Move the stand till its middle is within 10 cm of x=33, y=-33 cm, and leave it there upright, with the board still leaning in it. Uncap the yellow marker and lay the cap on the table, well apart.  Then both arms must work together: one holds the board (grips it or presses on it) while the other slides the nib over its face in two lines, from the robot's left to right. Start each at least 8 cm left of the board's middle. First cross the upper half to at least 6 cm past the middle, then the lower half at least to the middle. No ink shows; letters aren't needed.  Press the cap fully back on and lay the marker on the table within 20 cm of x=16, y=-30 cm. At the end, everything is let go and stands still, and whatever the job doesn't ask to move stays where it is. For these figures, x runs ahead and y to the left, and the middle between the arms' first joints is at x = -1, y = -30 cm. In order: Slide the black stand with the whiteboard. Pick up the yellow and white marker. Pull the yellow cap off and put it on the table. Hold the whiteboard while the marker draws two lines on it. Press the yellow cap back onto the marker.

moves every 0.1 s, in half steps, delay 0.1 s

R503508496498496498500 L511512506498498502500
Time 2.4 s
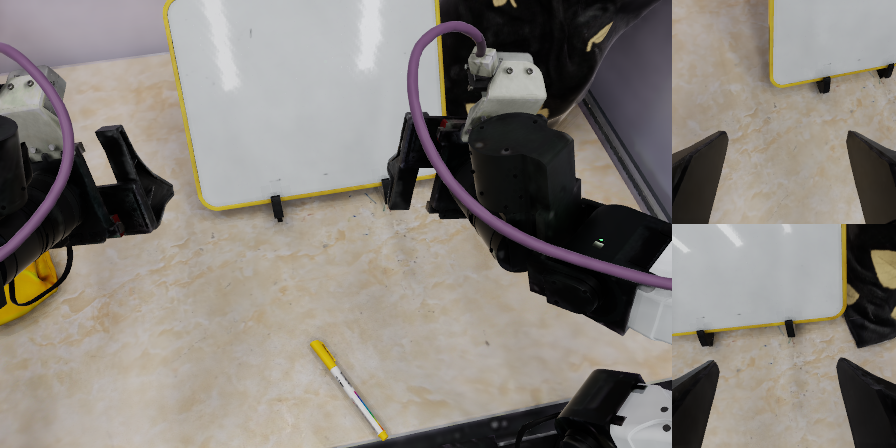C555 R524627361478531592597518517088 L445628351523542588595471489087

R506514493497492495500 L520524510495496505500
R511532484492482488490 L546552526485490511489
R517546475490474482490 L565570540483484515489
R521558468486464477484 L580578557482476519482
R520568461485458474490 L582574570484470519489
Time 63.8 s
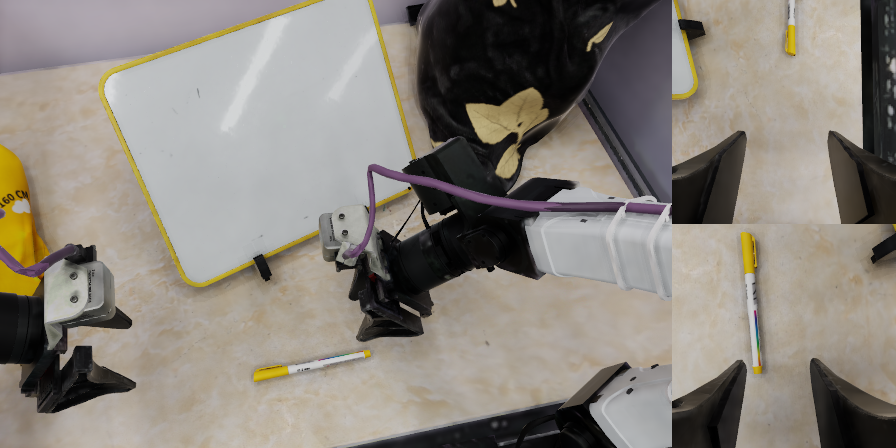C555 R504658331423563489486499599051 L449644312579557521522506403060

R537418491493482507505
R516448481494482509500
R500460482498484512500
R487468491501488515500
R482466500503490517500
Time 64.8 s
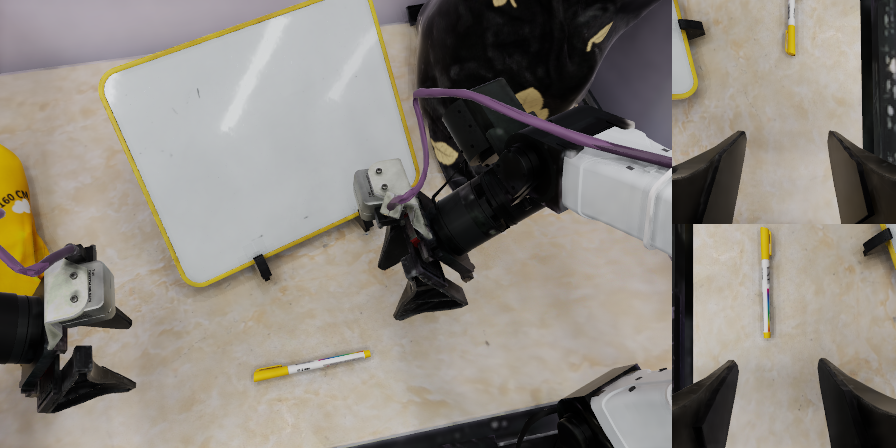C555 R511647331423562481479503598059 L449644312579557521522506403060

R493494505
R497500504
hold
hold
hold
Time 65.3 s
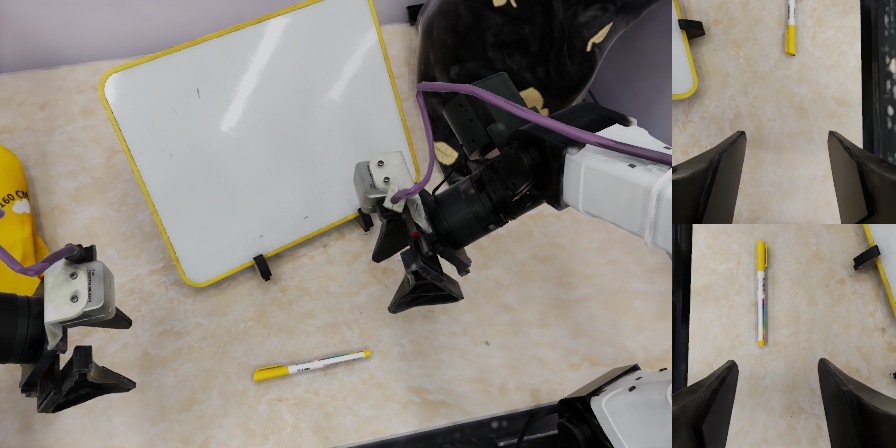C555 R510645332421559482478501598059 L449644312579557521522506403060

R502504498
R502504498
R502504498
R502504498
R502504498
R502504498
R502504498
R502504498
R502504498
R502504498
R502504498
R502504500
hold
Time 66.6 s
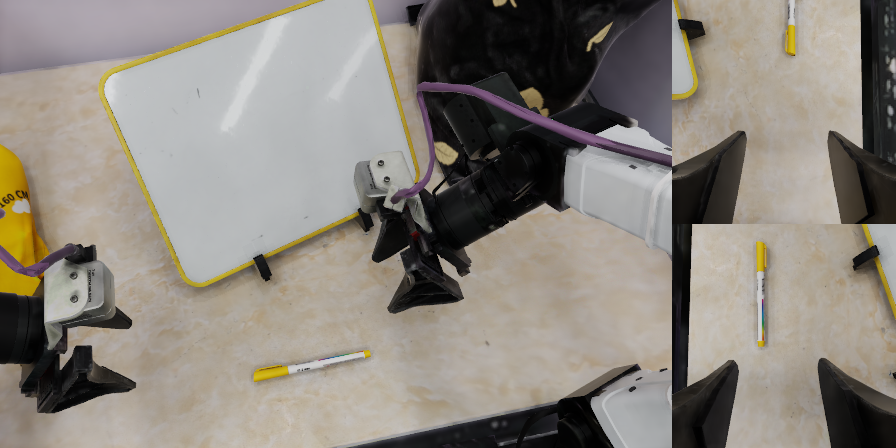C555 R510645332421559482478501598059 L449644312579557521522506403060

hold
hold
hold
hold
hold
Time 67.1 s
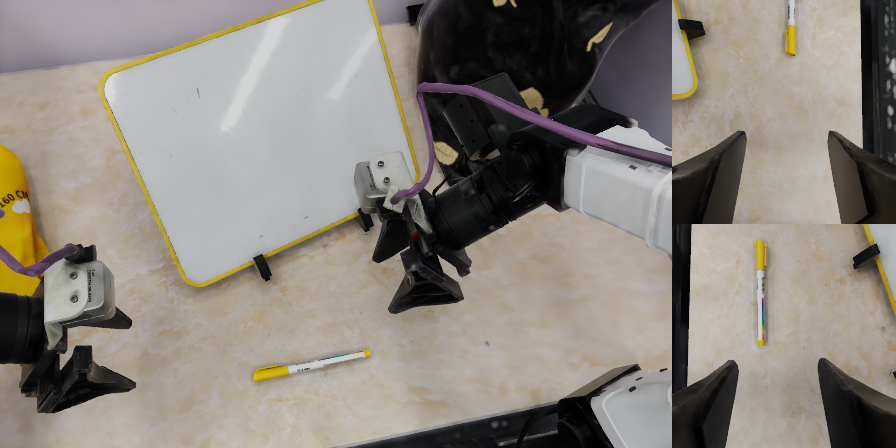C555 R510645332421559482479501598059 L449644312579557521522506403060

done
